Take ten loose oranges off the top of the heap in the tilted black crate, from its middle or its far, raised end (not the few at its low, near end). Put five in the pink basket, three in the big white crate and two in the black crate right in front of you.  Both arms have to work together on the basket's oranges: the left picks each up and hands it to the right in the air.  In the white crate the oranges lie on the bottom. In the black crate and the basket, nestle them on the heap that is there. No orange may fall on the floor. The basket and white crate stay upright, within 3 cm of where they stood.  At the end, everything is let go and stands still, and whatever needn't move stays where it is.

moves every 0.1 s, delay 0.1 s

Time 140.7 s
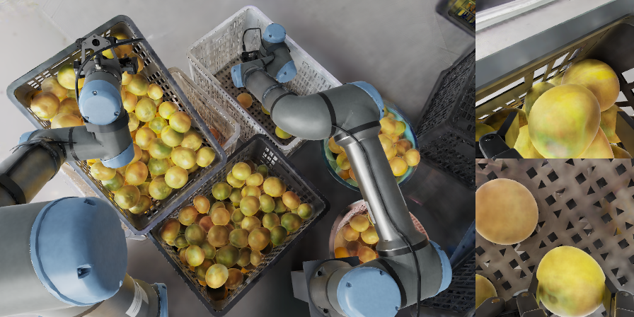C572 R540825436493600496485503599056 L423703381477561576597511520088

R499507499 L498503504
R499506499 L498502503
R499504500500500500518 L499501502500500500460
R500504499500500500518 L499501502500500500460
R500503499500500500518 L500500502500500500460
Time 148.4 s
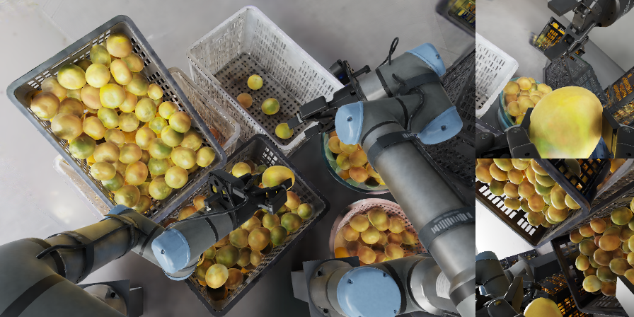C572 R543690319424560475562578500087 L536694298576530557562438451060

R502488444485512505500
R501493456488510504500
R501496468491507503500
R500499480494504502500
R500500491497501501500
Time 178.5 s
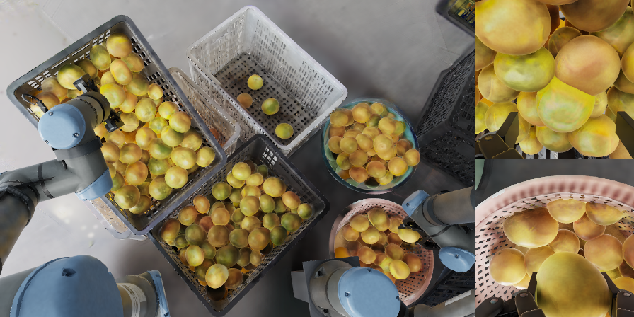C572 R664795275478598500564514425058 L424713356496579561448447566088

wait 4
R501505500 L500501501
R501511500 L500503502
R501515500 L500505503
R501515500 L500505503
R501515500 L500505503
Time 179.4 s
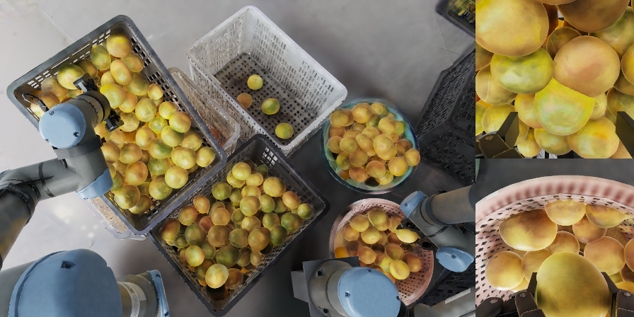C572 R664800275478598500564514425058 L423715357496579561448446566088

R501515500 L500505503
R501515500 L500505503
R501515500 L500505503500499500500
R501515500 L500505503
R501515500 L501505503
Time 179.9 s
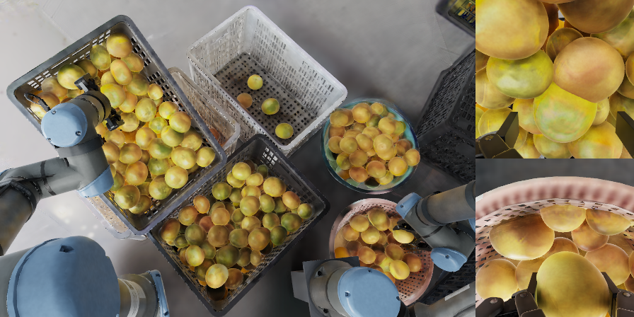C572 R664807275478598500564514425058 L423717358495579561447446566088

R501515500 L501504504
R500515500 L501504504
R500515500 L500505504
R500515500 L500505503
R501514500 L500507505
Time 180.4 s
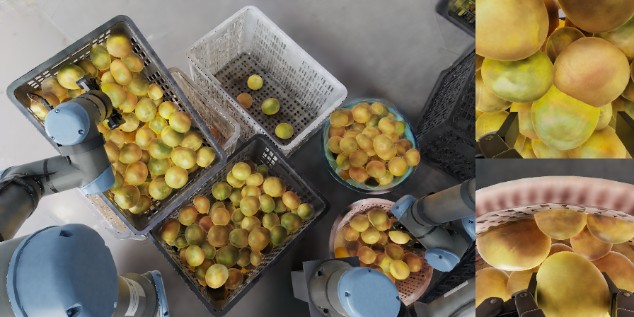C572 R664813275478598500564514425058 L423719360495579561447446566088

R500513500 L501508506
R500510500 L501508506
R500508500 L501506505
R501505501 L500504503
R501503501 L501503502
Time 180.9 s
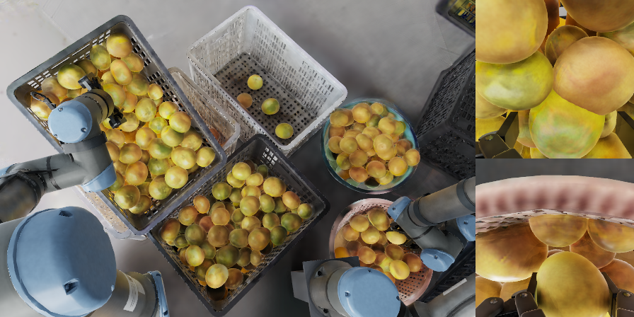C572 R664818275478598500564514425058 L422722362495579561447446566088

R500502500500499500518 L501502501500500500460
R500501500500499500518 L501501501500500500460
R500501500500499500518 L501501501500500500460
R500500500500500500515 L501501500500500500460
L501499497499500500460
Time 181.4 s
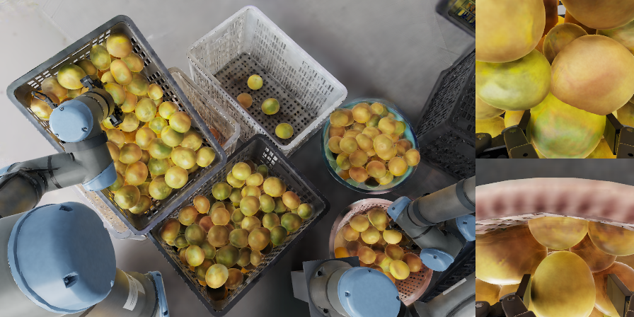C572 R664818275478598500565514425076 L423722363495579561447446565062

L501500498500500500460
L501499497499500500460
L501500499500500500460
R501494500 L501496496
R501489499 L501491493
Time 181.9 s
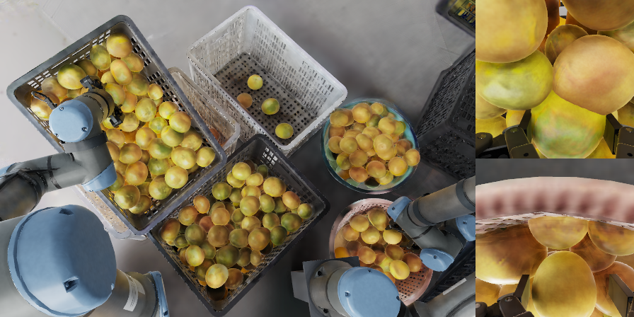C572 R664818275478598500565514425076 L423721362495579561447446566062

R502484499500500500511 L502487489
R502483498500500499511 L501487489
R503482499500500499511 L501487489
R503482499 L501487489
R503483499 L501486489
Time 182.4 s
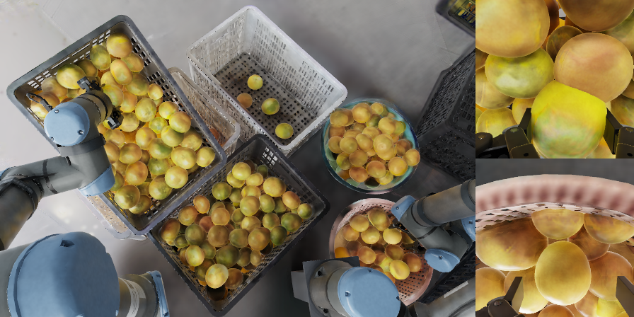C572 R665811274478598499565514425087 L423716358495579561447446566062

R502483498 L500487489
R502483498 L500487489
R502483499 L501487489
R503483499 L502487489
R503483499 L502487489
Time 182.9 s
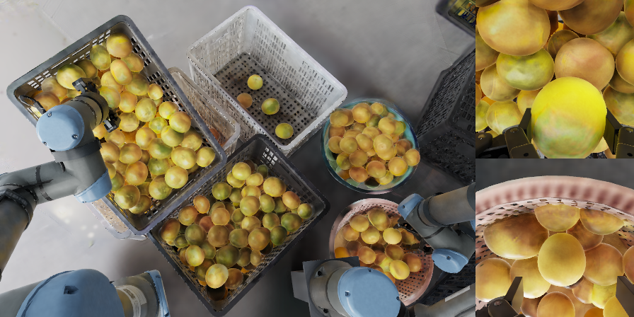C572 R666804273478598499565514425087 L423710353495579561447446565062

R502489499 L501492493
R501495500 L500496496
hold
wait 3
L504500500500502501490
L513499502502506502490
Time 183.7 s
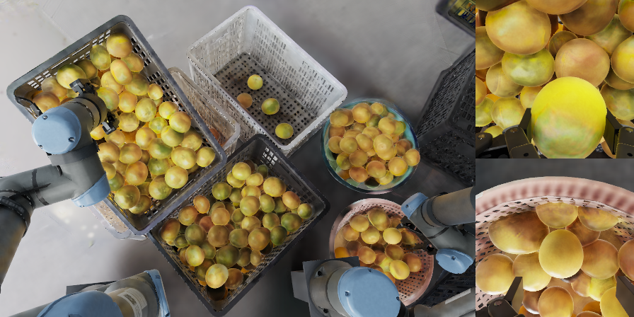C572 R666801273478598499565514425087 L424708351495579561447446566062

L527498505504512505490
L543498506506519507490
L557498505507525511490
L569497502510530513490
L579495497512534515490
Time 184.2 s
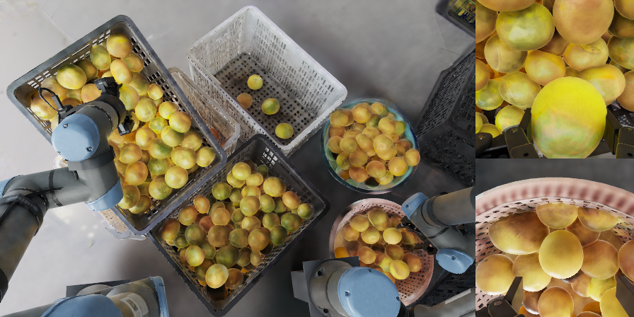C572 R666801273479598500565514425087 L443706353505573568476434572062

L587494491515537516490
L594493483517539517490
L597492474519540518490
L598490464521541518490
L596489455522540518490
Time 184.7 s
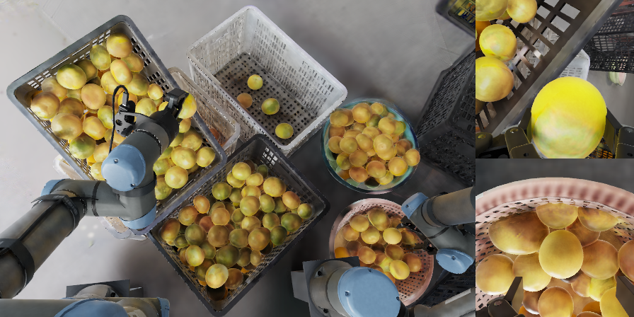C572 R666801273479598500565514425087 L484702345532557575534419547062

L592489447524539517490
L585489441525536516490
L576490438525534514490
L567490437524530512490
L556490439522527510490
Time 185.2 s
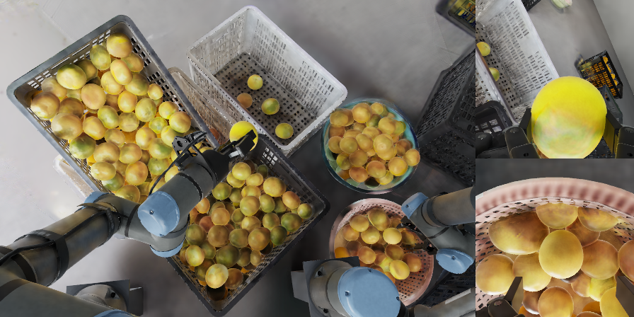C572 R666801273479598500565514425087 L523697316563539567565426482062

L546491443520523508490
L535493451517519506490
L525495462513513504490
L515497476508508503490
L507499489504503501490
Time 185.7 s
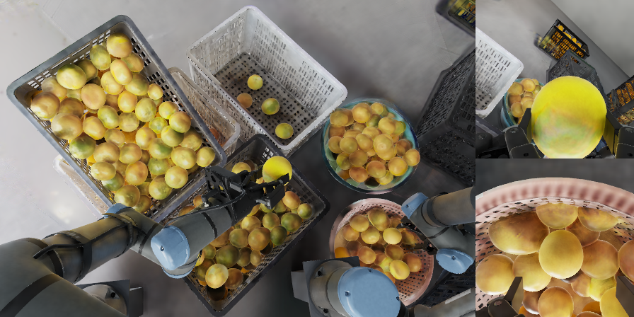C572 R666801273479598500565514425087 L536694299575530558562438452062

L502501498
hold
hold
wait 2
R498496505501499501500
R491486520502497503500
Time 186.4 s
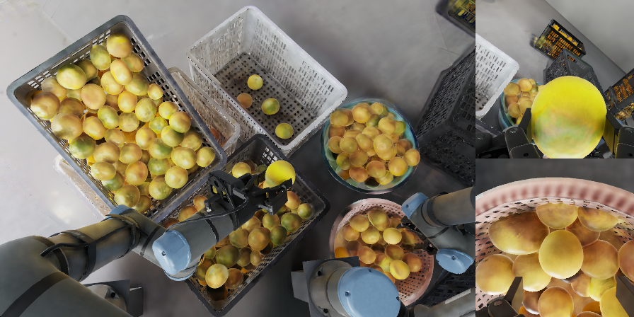C572 R666801273478598500565514425087 L536694298576530558562438451062

R479471542505495505500
R463455563507492508500
R445440575509489511500
R426426580510486514500
R408413579510484517500
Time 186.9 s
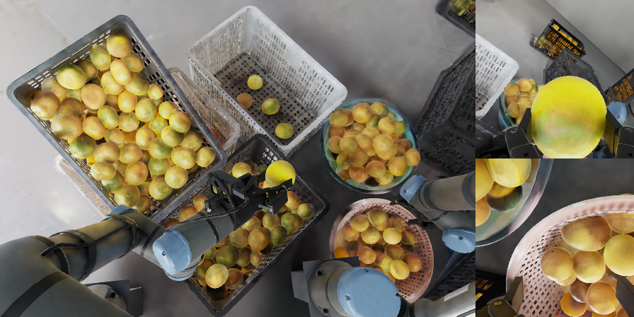C572 R648780300465593506571531437087 L536694298576530558562438451062

R390403569509483519500
R424435541505489513500
R417431529504489513500
R403422516502487516500
R413429514503488514500
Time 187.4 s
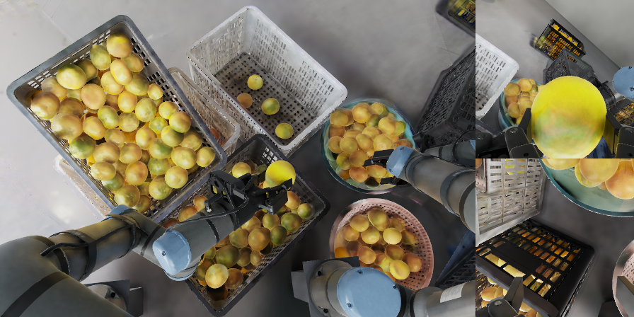C572 R606743321442581505572554456087 L536694299576530558562438451062

R415430499501488515500
R411425486500487516500
R419432487500488514500
R430437477499489513500
R433438467497489513500
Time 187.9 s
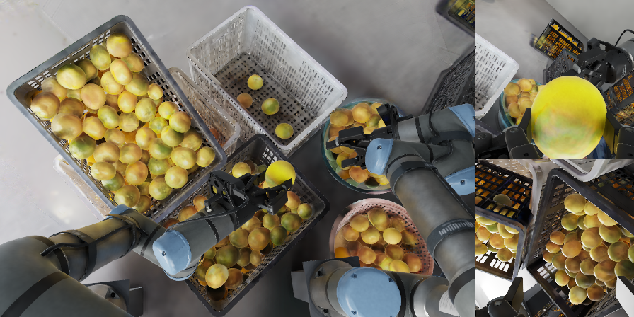C572 R567711316425565492564571470087 L536694299576530558562438451062

R418421453497485516500
R437435455497488513500
R456453462497491510500
R474471475497495506500
R489488489498498503500
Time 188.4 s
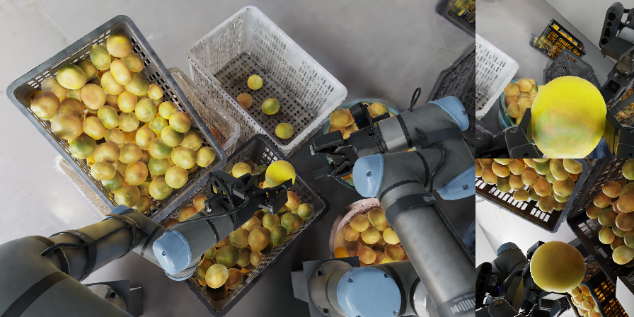C572 R544687300417551477555580476087 L536694299576530558562438451062

R498498497
hold
hold
hold
hold
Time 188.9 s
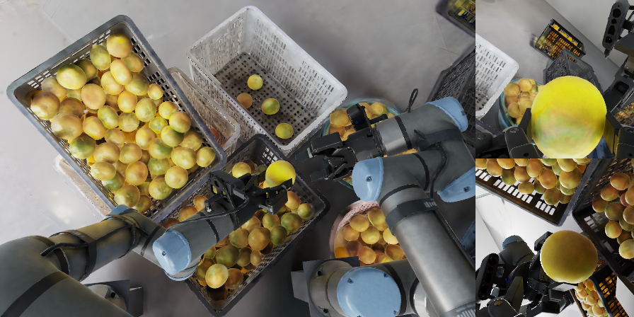C572 R544686300417550477555580476087 L536694299576530558562438451062

R497504500 L501499500
R494508500 L502498500
R492511501 L503498501
R492511501 L503497501
R492509500 L504497501
R491508499 L504497501
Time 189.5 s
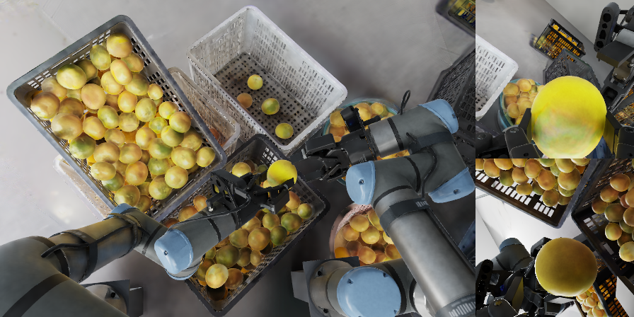C572 R541690300417550477555580476087 L537693299576530558562438451062

R491507498 L506495502
R490507497 L508494502
R492505497 L508494502
R493504498 L507495502
R496503499 L504497501
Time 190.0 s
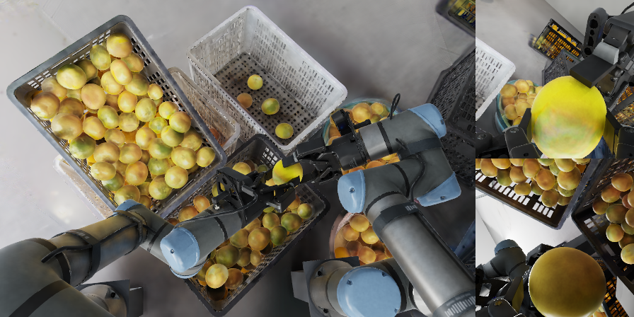C572 R537693299417550477555580476087 L540692300576530558562438451062

R497502499 L503497500
R498501499500500500460
R498501499500500500460 L501498501
R499501500500500500460
R500500500500500500460
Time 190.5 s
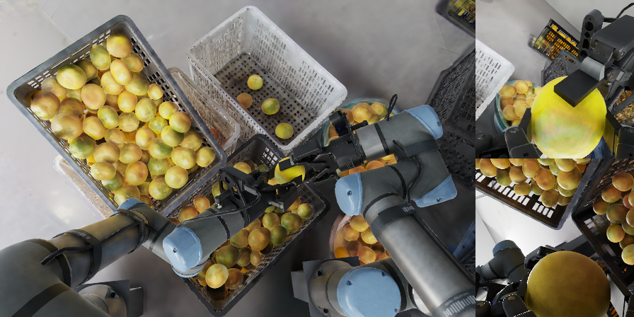C572 R537694299417551477555580476064 L541691300575530559562439452063

R502499500500499500460 L501498499
R500500501500500500460
R501499500500499500460
R501499501500500500460
L499499499500501500526
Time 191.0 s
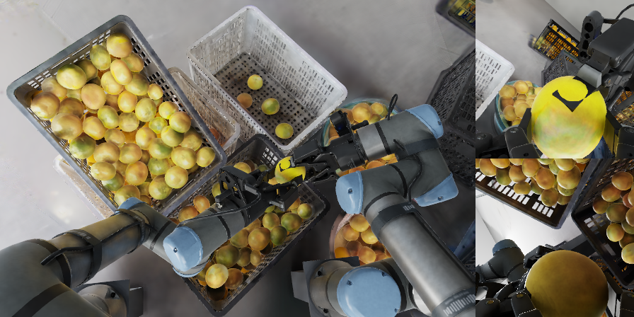C572 R537693299417550476555580476063 L541691300575530558562438451062

L498499499500501500526
L498499499500500500526
L499500499500500500520
R502496501 L497497498500500500508
R505492502 L494493496
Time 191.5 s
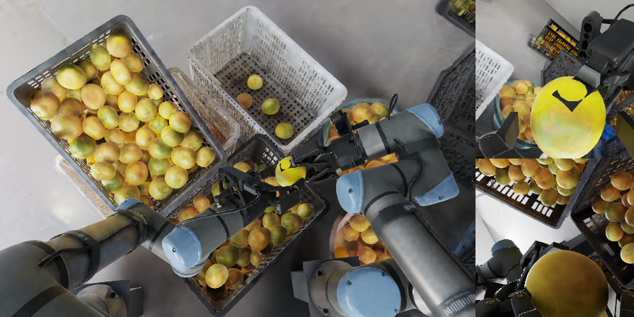C572 R537693299417550476555580476063 L541690299576530558561438451088

R507489502 L491491495
R507489503 L491491494
R507489502 L492492494
R507489502 L492491494
R508489502 L492492494
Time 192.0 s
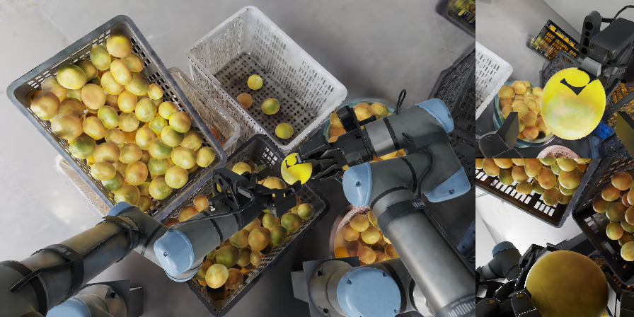C572 R541689300417550476555580476063 L538686297576530558561438451088

R507489502 L492491494
R505493502 L494495496
R502496500 L497498499
hold
hold
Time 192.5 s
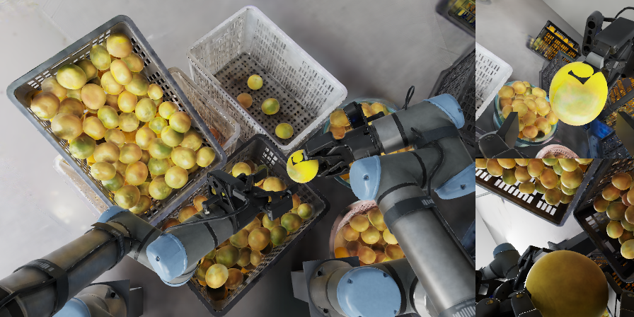C572 R542686300417550476555580476063 L536684295576530558561438451088

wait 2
R502505503501500499490
R511518511502501497490
R524539522504503493490
R541562531506504488490
R556581535507504484490
R573596533507504481490
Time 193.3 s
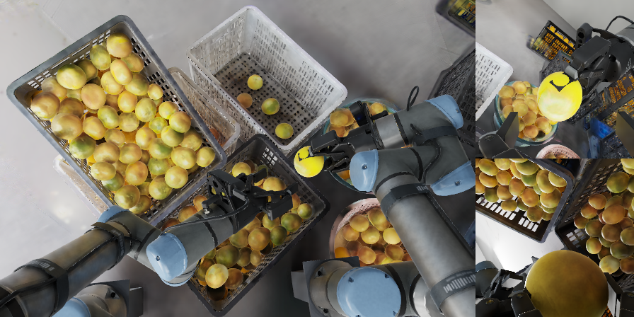C572 R555705310424562484565574479063 L536684296576530558561438451088

R588608525505504479490
R601616513504503477490
R568577503502502485490
R573577491501501485490
R583585478499501483490
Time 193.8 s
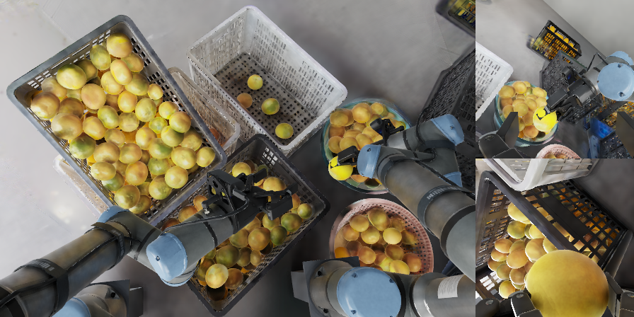C572 R589744317443582491581555480063 L536684296576530558561438451088

R575577478498501485490
R571572465497500485490
R574573451496499484490
R566566454495500486490
R557558447494500487490
